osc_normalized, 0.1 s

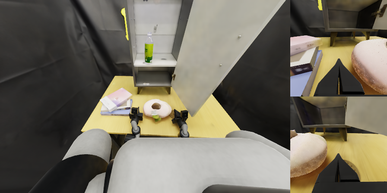R 449 -175 58, 98 17 0, 17 -98 0, 0. L 473 118 58, 99 -17 0, -17 -99 0, 0. Base. Camera 63 61 597, 71 1 -70, 0 -100 -1

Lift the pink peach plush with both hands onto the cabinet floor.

[0.018, 0.008, 0.002, 0.007, 0.001, -0.012, 1.00, 0.000, 0.000, 0.000, 0.000, 0.000, 0.000, 1.00, 0.000, 0.000, 0.000]
